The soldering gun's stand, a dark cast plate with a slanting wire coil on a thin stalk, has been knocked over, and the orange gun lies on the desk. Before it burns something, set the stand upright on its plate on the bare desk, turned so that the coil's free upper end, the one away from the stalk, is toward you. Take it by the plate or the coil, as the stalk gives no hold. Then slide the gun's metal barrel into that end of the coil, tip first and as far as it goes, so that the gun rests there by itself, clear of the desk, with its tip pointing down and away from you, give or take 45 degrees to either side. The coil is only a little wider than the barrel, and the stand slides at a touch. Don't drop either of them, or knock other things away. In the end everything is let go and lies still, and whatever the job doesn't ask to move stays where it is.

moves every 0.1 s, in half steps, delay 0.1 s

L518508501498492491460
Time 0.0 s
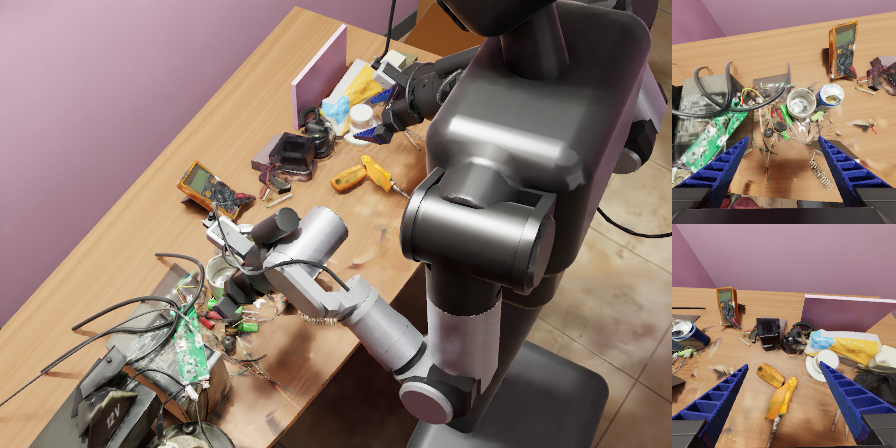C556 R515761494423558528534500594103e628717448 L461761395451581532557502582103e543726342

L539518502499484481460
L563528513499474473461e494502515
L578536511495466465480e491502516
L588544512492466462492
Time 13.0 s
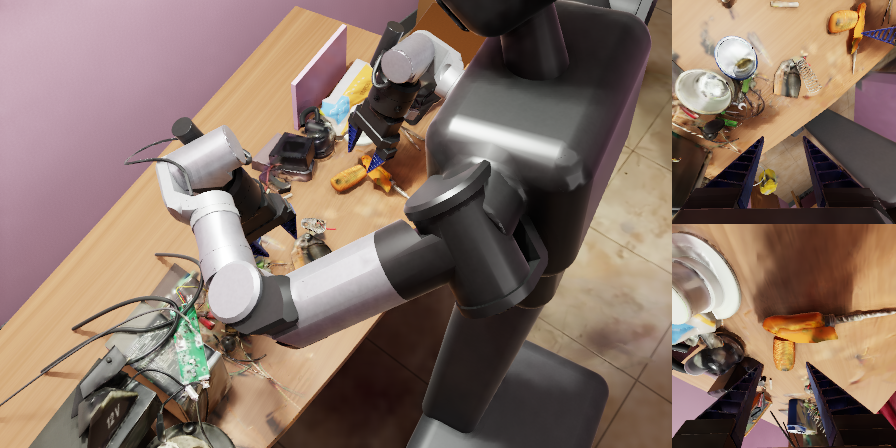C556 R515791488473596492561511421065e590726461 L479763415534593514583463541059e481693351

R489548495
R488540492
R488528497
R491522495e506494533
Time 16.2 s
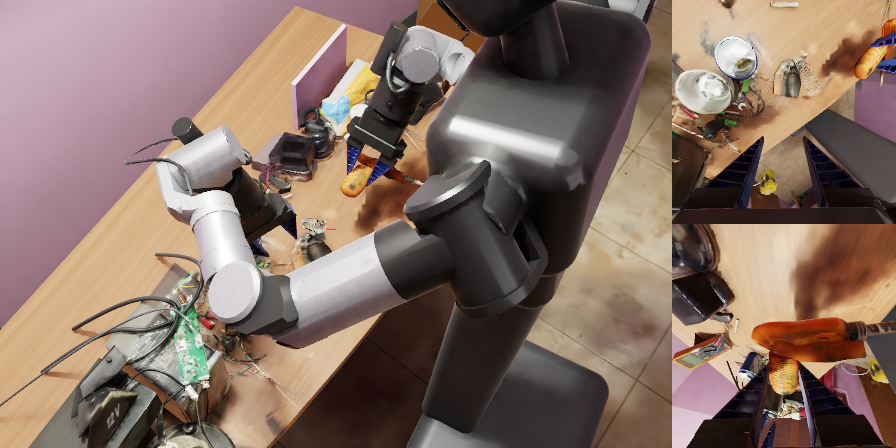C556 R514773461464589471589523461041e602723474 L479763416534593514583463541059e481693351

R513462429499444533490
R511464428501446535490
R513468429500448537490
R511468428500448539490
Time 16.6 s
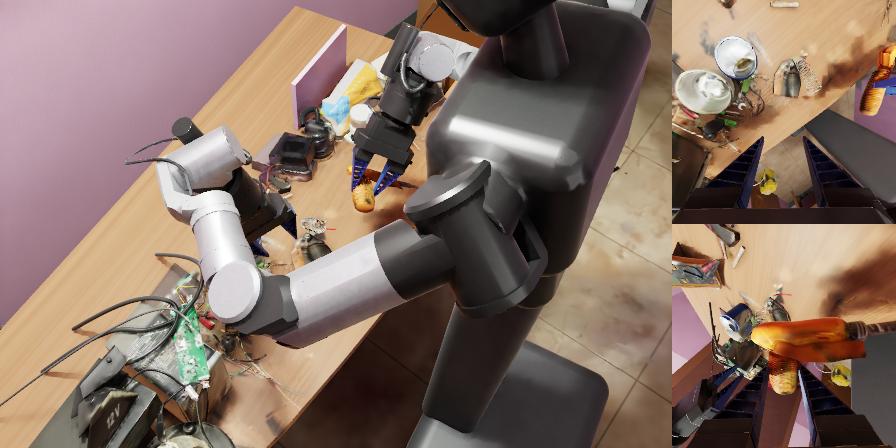C556 R516764445458578455588547500041e608720478 L479763416534593514583463541059e481693351

R513470431501452542490
R511470430502452544490
R513474431502454546490
R511474430501458548490
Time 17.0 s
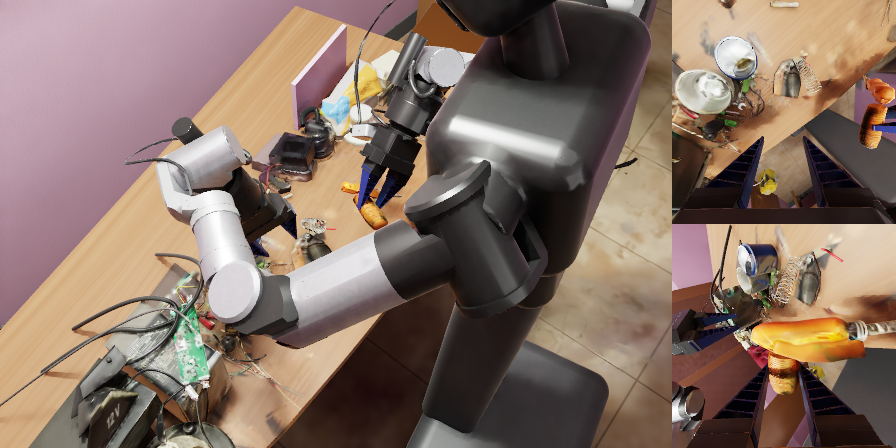C556 R517757431454564439561573530041e611719478 L479763416534593514583463541059e481693351

R512478433503462551490
R510478432502462552490
R510482432502466552490
R508484432504468555490
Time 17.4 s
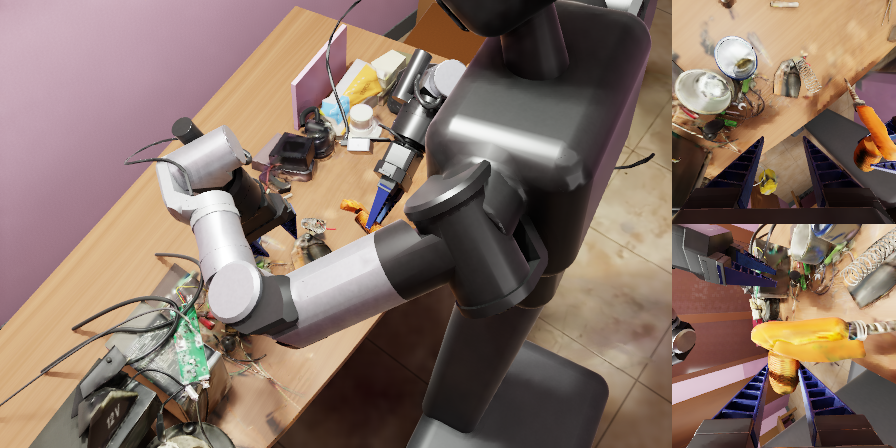C556 R518752417451547426515588545041e614719476 L479763416534593514583463541059e481693351

R509488436501474548490
R506492446501480544490
R500504463500488529490
R496512478498494514490
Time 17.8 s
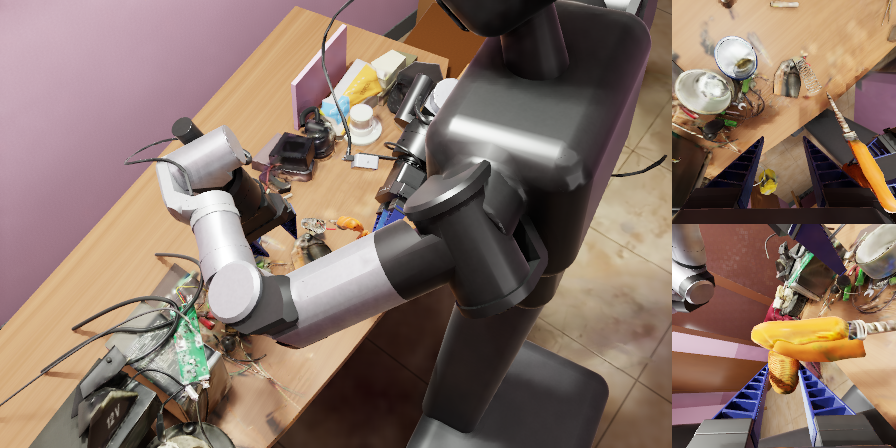C556 R519750405451531418475584547041e615720472 L479763416534593514583463541059e481693351

R496508491498498506490
R499502496
hold
hold
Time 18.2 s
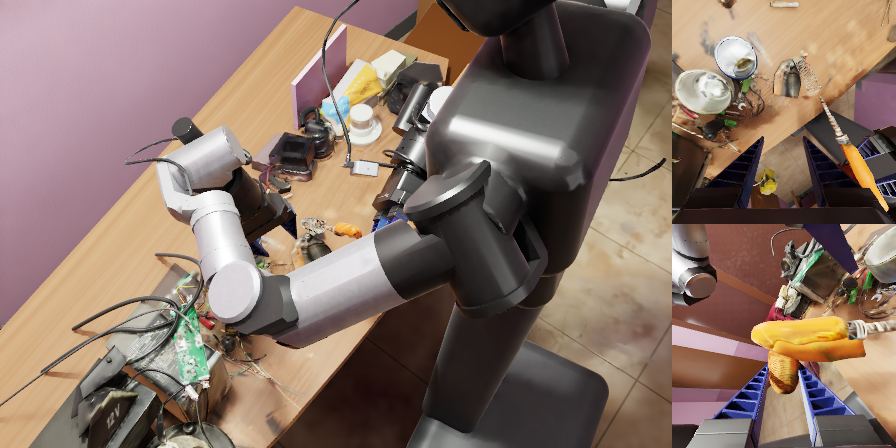C556 R519751403451529418470583547041e615721471 L479763416534593514583463541059e481693351

hold
R498502501
R497506503
R493514511
R490518514
R486524521
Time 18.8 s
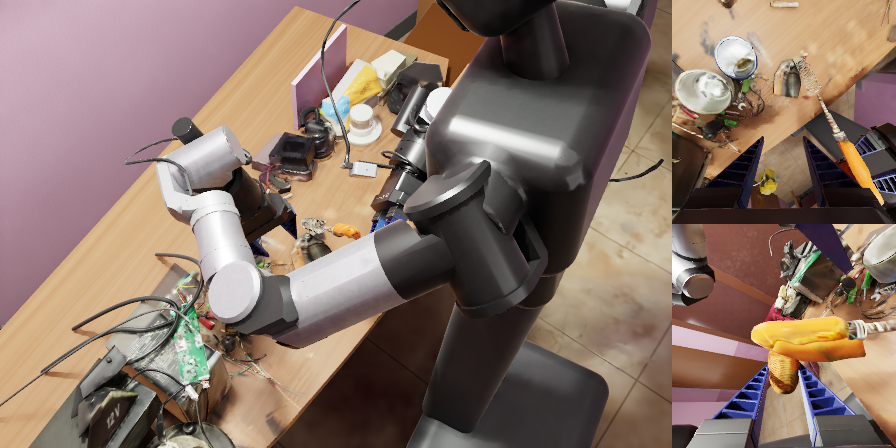C556 R518753404451528417470583546041e614721471 L479763416534593514583463541059e481693351

R485528525
R482532528
R482534528
R482534528
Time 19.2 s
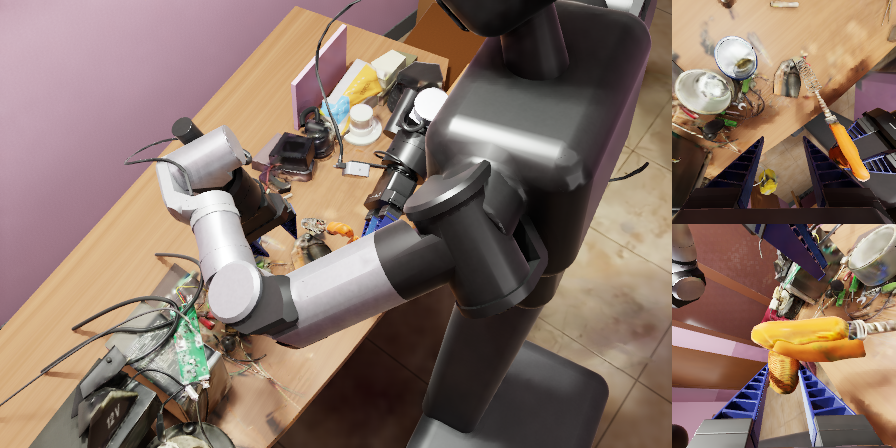C556 R515759409451528417470583546041e610722472 L479763416534593514583463541059e481693351

R482534528
R482532526
R484532527
R487526524
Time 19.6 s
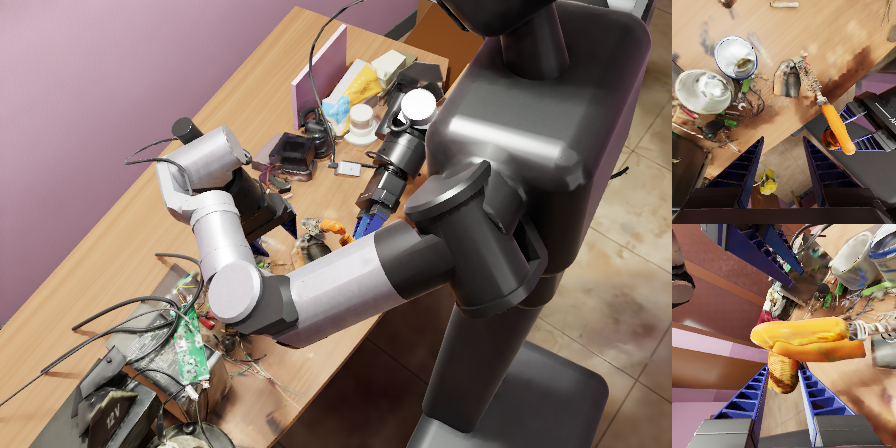C556 R511766415451528418470583546041e605723473 L479763416534593514583463541059e481693351

R488522520
R492516512
R495512509
R498510508
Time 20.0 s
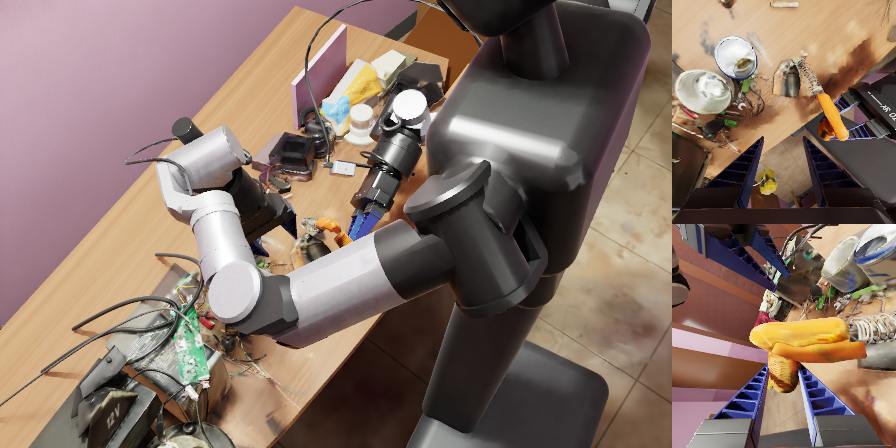C556 R509770418451528417469583546041e601723473 L479763416534593514583463541059e481693351

R500508506
R500506506
R500504506
R501504504
R501504504
R501504504
R501504504
R501504504501500498538
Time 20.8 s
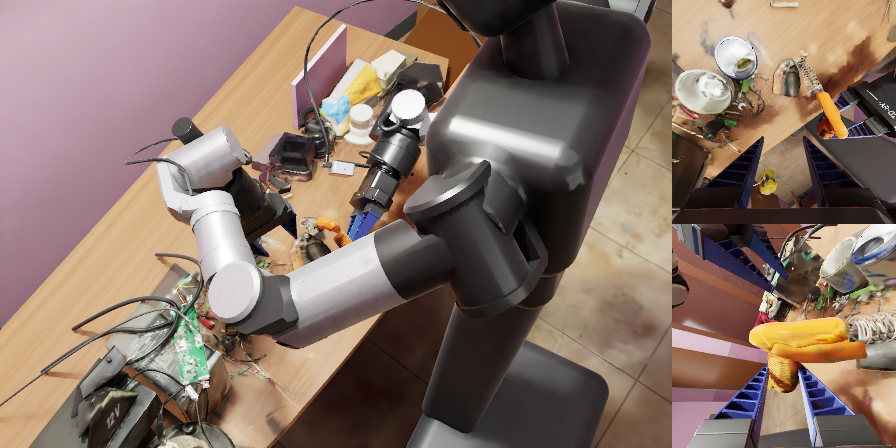C556 R509770418451528417470583546041e600723474 L479763416534593514583463541059e481693351

R501504502501500498538
R502502501502500501531
R501498498500500500511
hold
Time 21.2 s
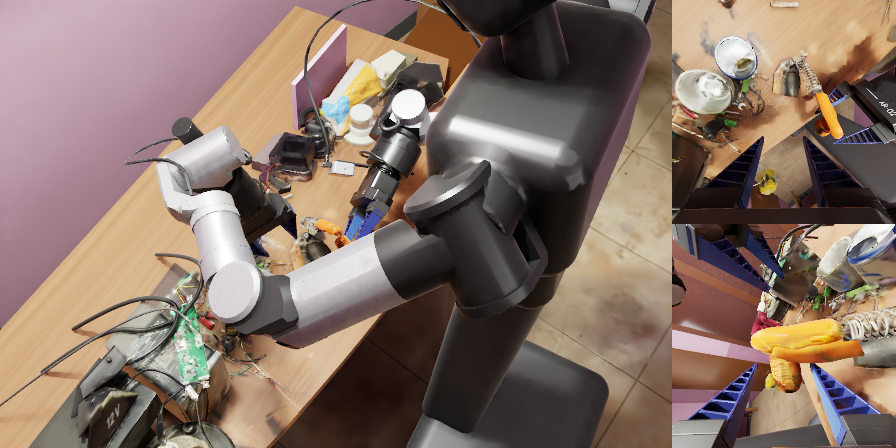C556 R509771419451529418471583547077e601723474 L479763416534593514583463541059e481693351

hold
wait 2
R506496510
R511492520
R519488536
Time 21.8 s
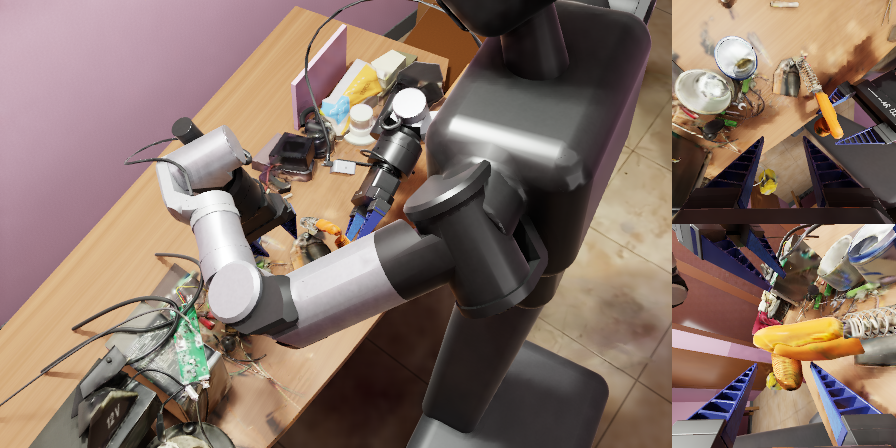C556 R510770420452529417471584546077e601723475 L479763416534593514583463541059e481693351

R527484547
R532482558
R533478561
R526484551
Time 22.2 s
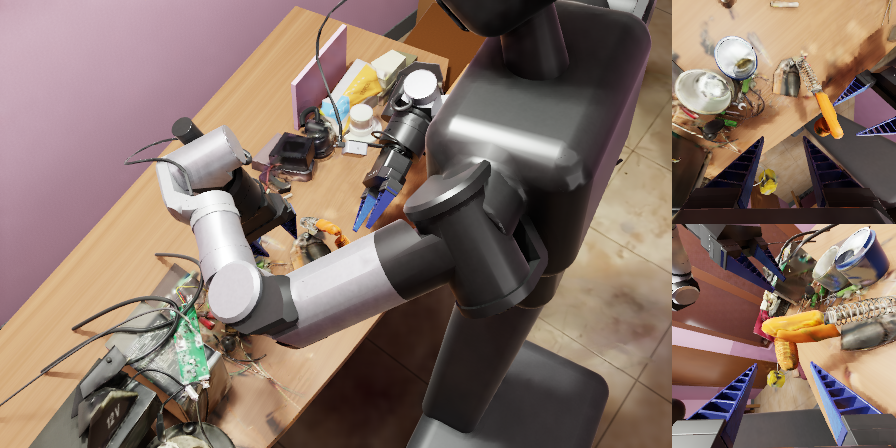C556 R516767430452529417471584546077e606720479 L479763416534593514583463541059e481693351

R519488536
R510494517
R502498507
hold
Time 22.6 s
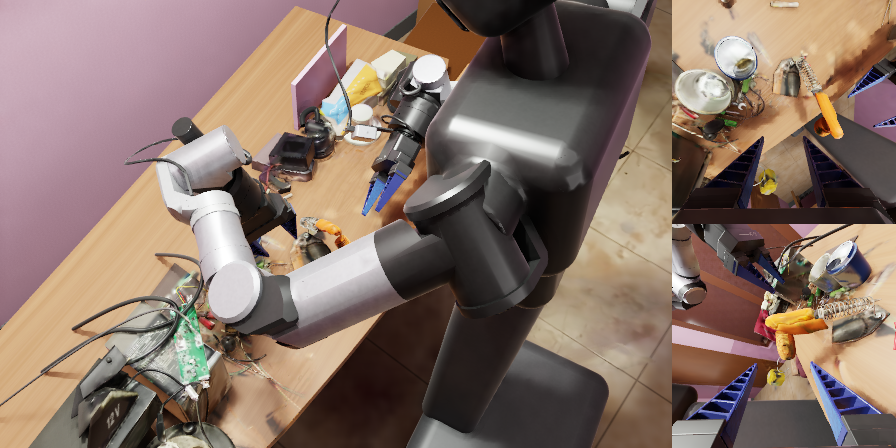C556 R519765436451529418471584546077e609718482 L479763416534593514583463541059e481693351

hold
hold
hold
hold
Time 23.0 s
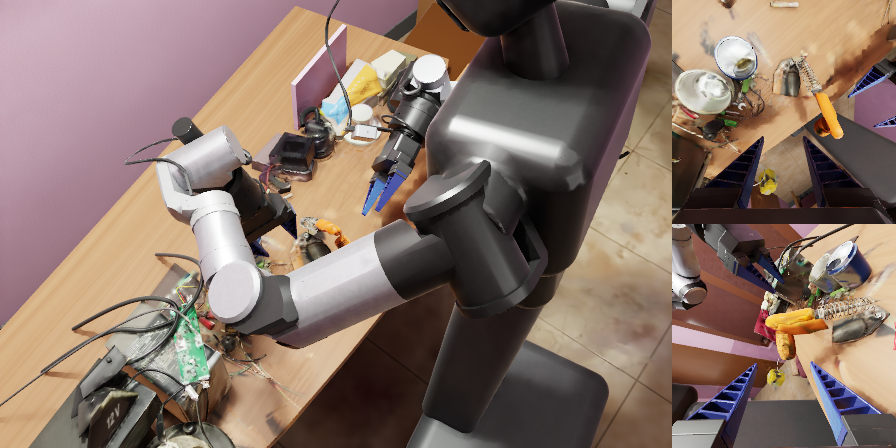C556 R519765436451529418471584546077e609718482 L479763416534593514583463541059e481693351

hold
hold
hold
hold
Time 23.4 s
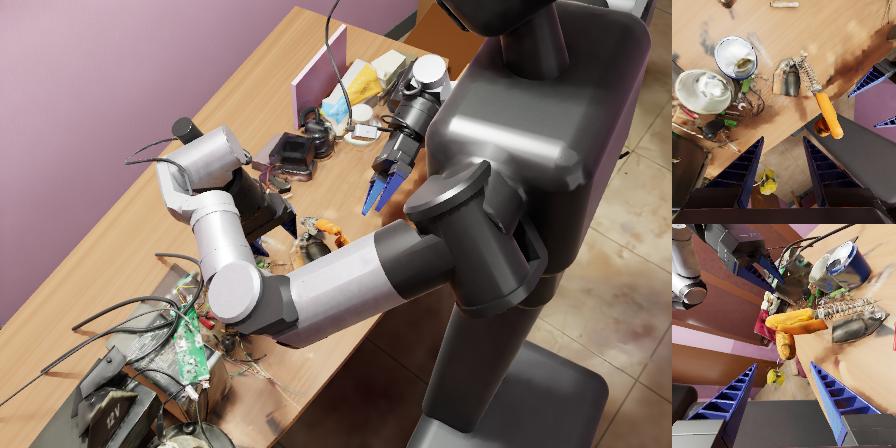C556 R519765436451529418471584546077e609718482 L479763416534593514583463541059e481693351

hold
hold
hold
